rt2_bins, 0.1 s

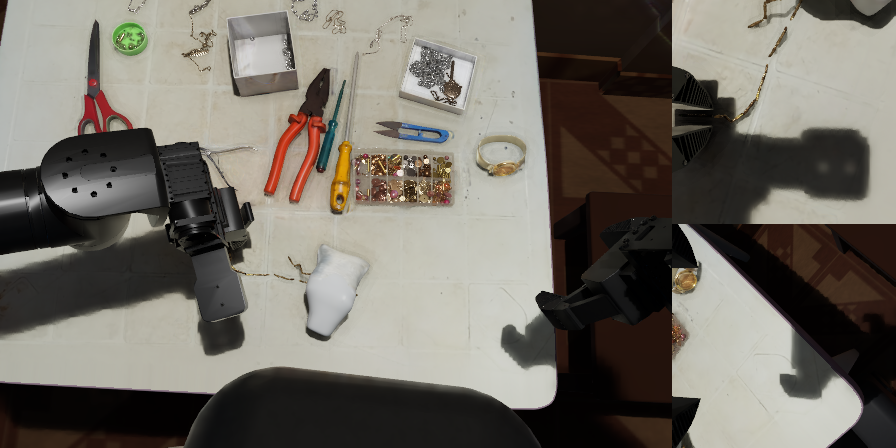R 270 -254 141, 18 19 -97, -71 71 0, 94. L 309 168 13, 0 1 -100, -32 95 1, 14. Camera 144 7 863, 22 1 -97, 5 -100 0

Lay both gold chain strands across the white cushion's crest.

0 128 128 128 128 128 128 0 128 128 128 128 129 128 237
